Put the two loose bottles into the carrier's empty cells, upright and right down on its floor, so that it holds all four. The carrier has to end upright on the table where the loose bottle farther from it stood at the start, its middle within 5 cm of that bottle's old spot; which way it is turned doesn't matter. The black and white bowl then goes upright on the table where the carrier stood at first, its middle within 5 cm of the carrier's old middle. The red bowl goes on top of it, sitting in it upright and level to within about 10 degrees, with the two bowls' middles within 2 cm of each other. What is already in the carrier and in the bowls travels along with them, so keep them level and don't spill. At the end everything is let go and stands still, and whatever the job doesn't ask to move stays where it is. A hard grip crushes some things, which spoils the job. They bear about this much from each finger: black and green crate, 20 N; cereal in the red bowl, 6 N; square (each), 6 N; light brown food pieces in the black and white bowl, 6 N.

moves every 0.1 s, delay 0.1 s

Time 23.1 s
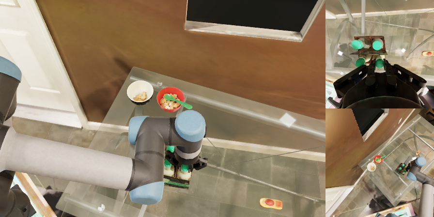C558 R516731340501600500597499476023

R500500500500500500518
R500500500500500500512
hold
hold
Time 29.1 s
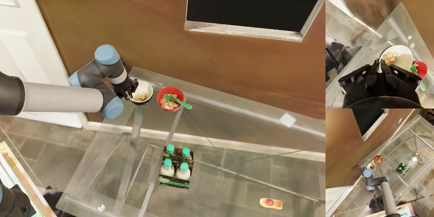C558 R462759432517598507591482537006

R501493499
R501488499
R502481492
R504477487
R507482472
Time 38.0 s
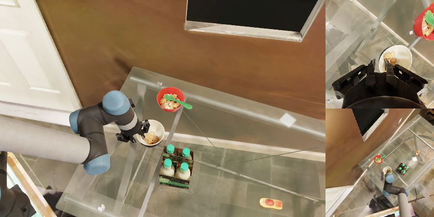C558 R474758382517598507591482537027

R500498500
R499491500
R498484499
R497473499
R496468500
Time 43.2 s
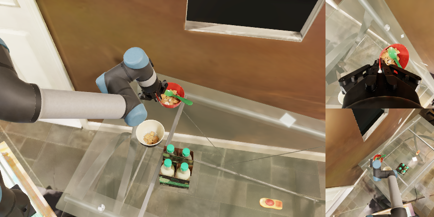C558 R493747424525596510589473536005

R486469470
R481482459
R478491455
R477498452
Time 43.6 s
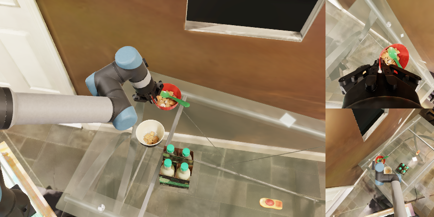C558 R487740411525596510589473536005

R476499451
R478499453
R478499454
R481499460
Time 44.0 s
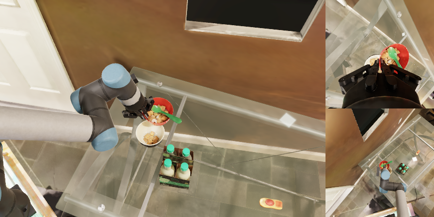C558 R479740394525596510589473536005

R483499465
R488499476
R492499482
R496499491
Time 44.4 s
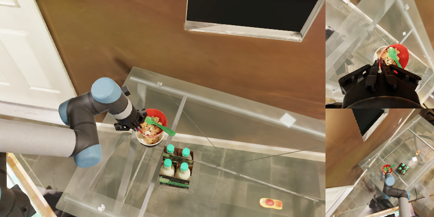C558 R474741383525596510589473536005

R498499495
R499498499
R499498499
hold
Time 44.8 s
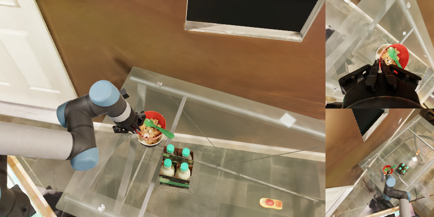C558 R473740382525596510589473536005

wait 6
R500501500
R500502500
R500508500
R500514500500500499495
R500520500
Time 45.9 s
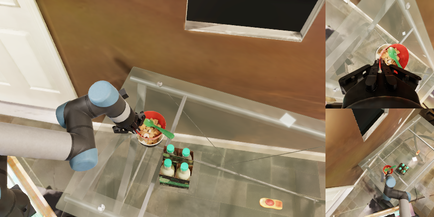C558 R473742382526596510589472536005

R500522499500500499495
R499519499
R499516500
R499510500
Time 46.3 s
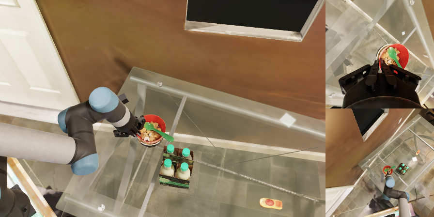C558 R473748382527596511589471536005

R500508500
R499504500500500500523
R500503500500500500523
R499502500500500500523
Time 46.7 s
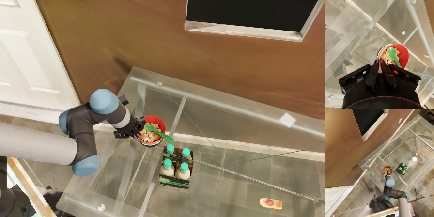C558 R473750382527596511588471536016

R500501500500500500511
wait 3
R499499500
R499498500
R497490499
R495483498
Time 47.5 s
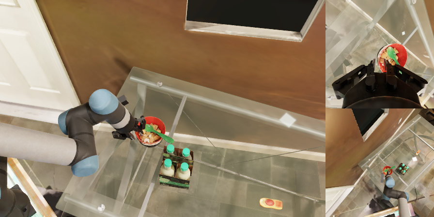C558 R473749382527596511589471536027

R492467497500500500540
R490458496500500500540
R490450495500500500540
R490450495500500499540
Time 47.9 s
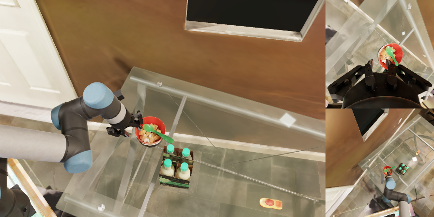C558 R469736380527596510589472536054

R493459497500500499530
R494468498500500499518
R497482498500500500505
R498488499
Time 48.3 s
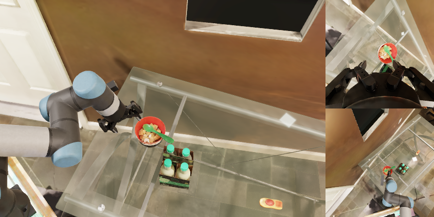C558 R467725379527596510589471536085

R500495499
R501497500
R501498500
R501498500
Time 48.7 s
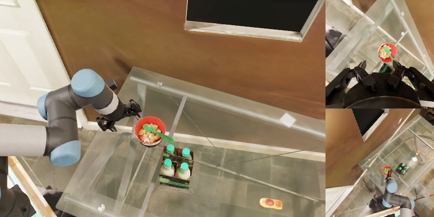C558 R467724379527596510589471536085

R500498500
hold
hold
hold
hold
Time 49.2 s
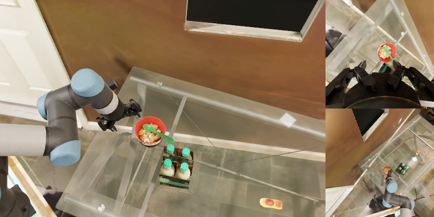C558 R467723379527596510589471536085

hold
hold
hold
hold
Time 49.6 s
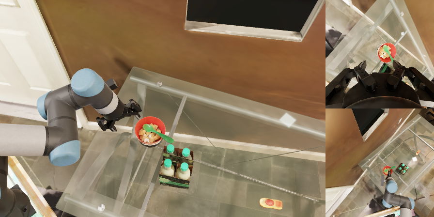C558 R467723379527596510589471536085

hold
hold
hold
hold
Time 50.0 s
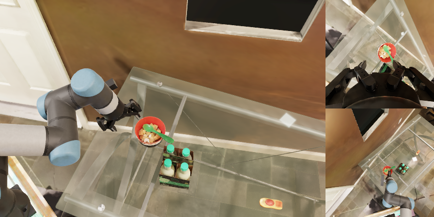C558 R467723379527596510589471536085

done
